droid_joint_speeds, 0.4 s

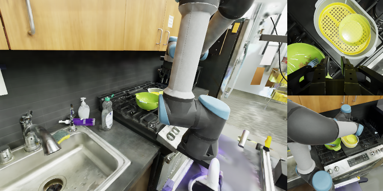R joints -236 -86 119 -133 -87 -16, 401 -330 441, 13 -11 -98, -64 -77 0, 24. Camera -53 525 708, 54 -74 -40, -77 -63 12

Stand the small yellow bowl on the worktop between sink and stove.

[-0.05, 0.14, -0.07, -0.10, 0.02, -0.04, 0.72]
